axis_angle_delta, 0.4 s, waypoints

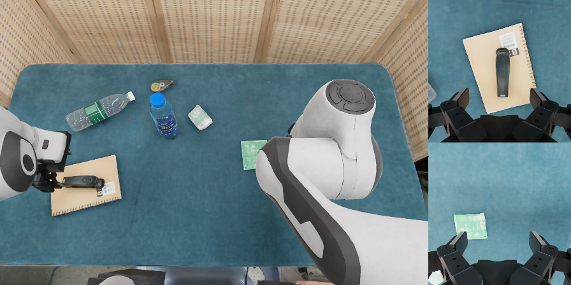R 380 -184 205, 1 0 -100, -100 -9 -1, 85. L 330 422 149, 1 -1 -100, -100 -7 -1, 85. Camera 147 -10 879, 37 4 -93, 8 -100 0

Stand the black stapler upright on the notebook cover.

right position: 0.0 0.0 0.0; gripper: 8.5
left position: -0.7 0.0 0.3; rotation: 0.51 0.55 0.67 0.9; gripper: 8.5
